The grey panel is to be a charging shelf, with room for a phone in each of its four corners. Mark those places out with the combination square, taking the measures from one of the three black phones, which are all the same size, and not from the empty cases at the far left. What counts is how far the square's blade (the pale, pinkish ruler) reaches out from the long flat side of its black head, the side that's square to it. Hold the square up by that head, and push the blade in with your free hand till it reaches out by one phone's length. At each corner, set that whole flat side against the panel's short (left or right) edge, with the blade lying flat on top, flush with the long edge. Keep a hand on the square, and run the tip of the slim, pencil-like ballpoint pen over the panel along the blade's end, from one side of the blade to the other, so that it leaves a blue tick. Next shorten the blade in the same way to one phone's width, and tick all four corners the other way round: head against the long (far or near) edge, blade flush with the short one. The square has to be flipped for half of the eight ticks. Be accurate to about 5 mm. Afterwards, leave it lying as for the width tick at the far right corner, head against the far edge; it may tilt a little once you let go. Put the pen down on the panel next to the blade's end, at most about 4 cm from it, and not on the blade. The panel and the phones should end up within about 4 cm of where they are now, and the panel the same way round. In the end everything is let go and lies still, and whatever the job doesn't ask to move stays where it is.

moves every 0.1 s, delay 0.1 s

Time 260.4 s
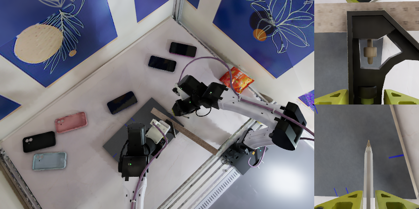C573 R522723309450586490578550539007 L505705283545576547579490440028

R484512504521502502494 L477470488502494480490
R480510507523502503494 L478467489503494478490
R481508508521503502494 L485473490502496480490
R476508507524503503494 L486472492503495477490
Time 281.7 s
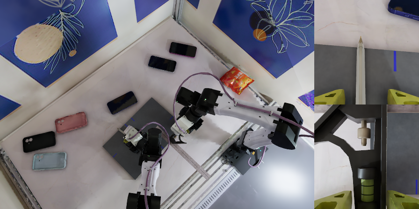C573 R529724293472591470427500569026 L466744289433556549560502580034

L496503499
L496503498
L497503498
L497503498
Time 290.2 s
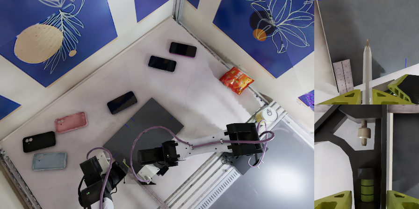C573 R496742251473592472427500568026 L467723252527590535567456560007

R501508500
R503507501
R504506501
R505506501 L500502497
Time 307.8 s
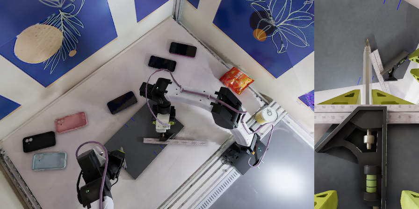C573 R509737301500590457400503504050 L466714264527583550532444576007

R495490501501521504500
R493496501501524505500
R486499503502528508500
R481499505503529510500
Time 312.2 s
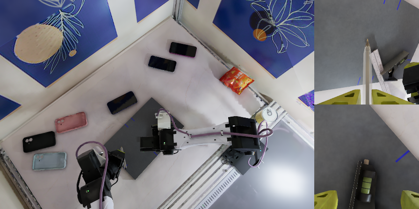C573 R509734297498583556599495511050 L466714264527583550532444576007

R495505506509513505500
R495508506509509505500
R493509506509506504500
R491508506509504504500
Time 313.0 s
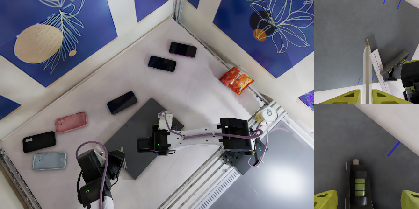C573 R511737297507582557600496495050 L466714264527583550532444576007

R489506506509500504500
R489505506509500504500
R489505506509500504500
R489505506509500504500
R489505506509499504500
R489504505508499504500
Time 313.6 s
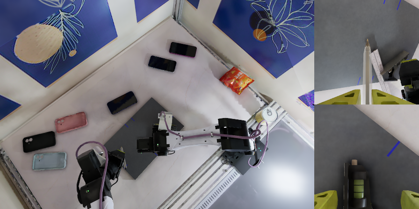C573 R511738297507581558600495494050 L466714264527583550532444576007

R491501505506500505500
R494499505504500503500
R497499504503500502500
R500501502
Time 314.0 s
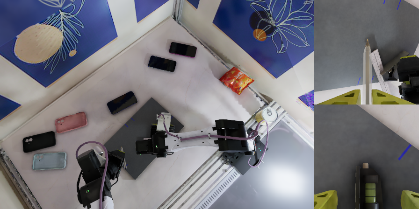C573 R508738298504578563600500494050 L466714264527583550532444576007

R502502501
R502502500
hold
hold
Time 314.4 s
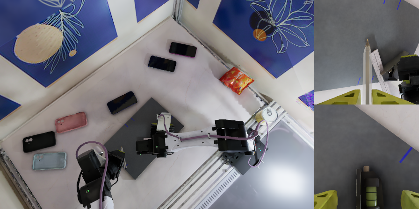C573 R508739299504577564600500494050 L466714264527583550532444576007

hold
R501503499
R501505498
R501508498
R500510497
R500511497
R499509496
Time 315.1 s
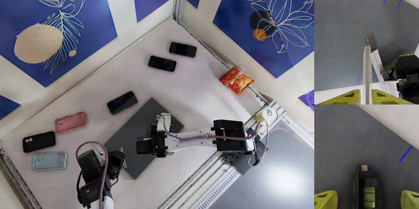C573 R509741299504577564600499494050 L466714264527583550532444576007

R499508496
R499507496
R499505497
R499503498
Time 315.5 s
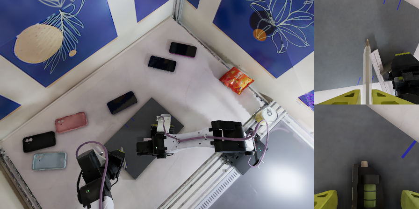C573 R509743298504577564600499495050 L466714264527583550532444576007

R499502498
R499501498
R500501498
R500501498
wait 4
R500501499499500500460
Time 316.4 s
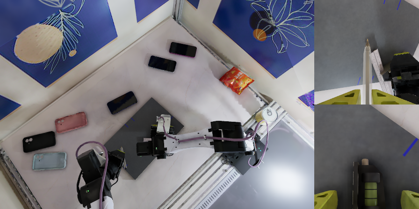C573 R508743298504577564600500494050 L466714264527583550532444576007

R500501499499500500460
R500501499499500500469
R500501499499500500472
R500501499499500500472
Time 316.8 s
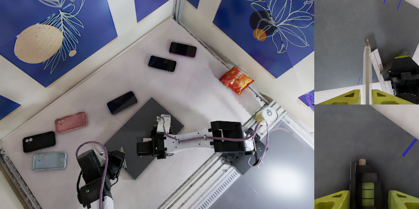C573 R508743298504577564600499495029 L466714264527583550532444576007

R500501499499500500472
R500499499
R500498499
R500492499 L501500500
R500486499 L502500501
R499480501499498500490 L504500503
R499475502499496500490 L506500504
R497471507499491500490 L509501507500498500494
R495468511499486501490 L510501509
R493465517499479502490 L511501513500496500494
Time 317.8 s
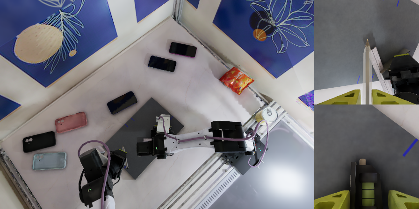C573 R509743298503578563600498498029 L468714264527583549533444576007

R490463523501476504490 L511500516501495500494
R485463526502473505490 L512501520502494501494
R479464526502470506490 L512500522503494501494
R476466523503468506490 L512500524503494501494
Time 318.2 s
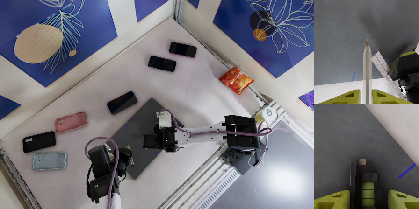C573 R510740303492580560598496519029 L473715267527584547532446578007

R474466523503468507490 L512501524503493501494
R472466521503468508490 L512501525503493501494
R470465521503467509490 L512499526504493501494
R469464520504467510490 L512498527504492501494
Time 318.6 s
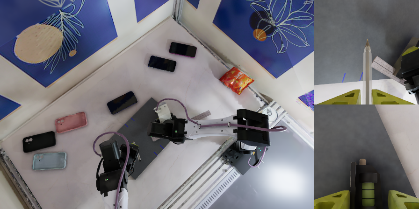C573 R509739309479582553589494545029 L479717271525585547531447579007

R469464519504467511490 L512496528504492501494
R467463518504467512490 L512494529505492501494
R466462517504467513490 L511491531506493501494
R466461516504466514490 L511489533507493501494
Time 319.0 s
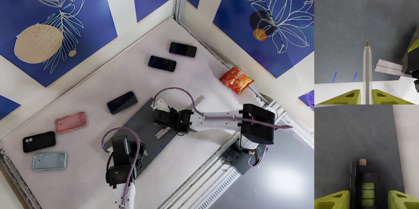C573 R506740313466585542574496568029 L485720274524586545528450582007

R466460515505466515490 L512488534508493501494
R465459514505466515490 L513489533508493501494
R465459514505466515490 L513489532507493501494
R463459514505465515490 L513489533507492501494
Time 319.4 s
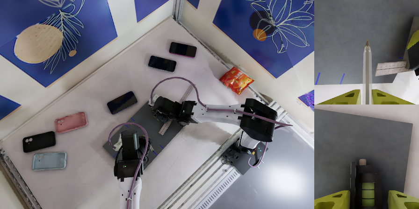C573 R503740317456586527552500585029 L490722279522586545526450582007

R459459515506465516490 L513489534507492501494
R458461514506465516490 L513489533507492501494
R462467511505465514490 L514490532507493501494
R466470509504465512490 L513489532507493500494
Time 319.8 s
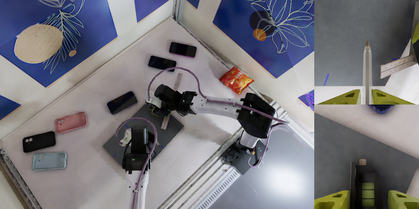C573 R498738321446583512527503596029 L496723284520587546524450583007

R468470508504465512490 L513490531507493500494
R469471507503465512490 L513489531507493500494
R471472505503465512490 L513490530507493500494
R472474504503465511490 L513490529507494500494
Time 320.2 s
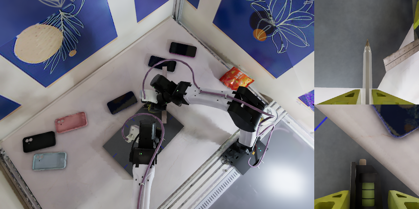C573 R492738324443582495498505600029 L501724289518587546522451584007

R474475503502465511490 L511490528507494500494
R475477501502465510490 L510490527507494500494
R477478500501466510490 L510490527507494500494
R480480498500467510490 L510490526507494500494
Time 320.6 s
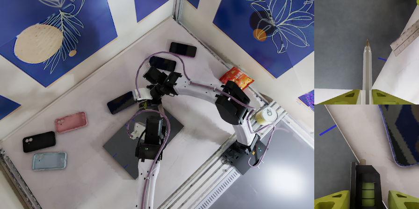C573 R485738326446582479470504595029 L505725292517587547520451585007

R483481497499467509490 L510490525507494500494
R486482496498470509490 L509490524507495500494
R488483495498473509490 L508489523507495500494
R492483493497477508490 L507489523507495500494
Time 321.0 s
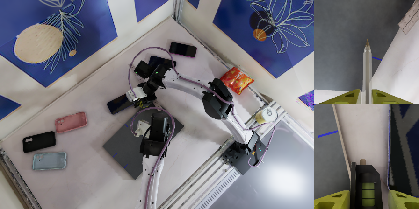C573 R479740327453581466445503583029 L508726295515587547518451585007

R494482493497480508490 L507489522507495500494
R495484494496484508490 L506490520507496500494
R497485494496488507490 L505490519506496499494
R497485494496491507490 L504490518506496499494
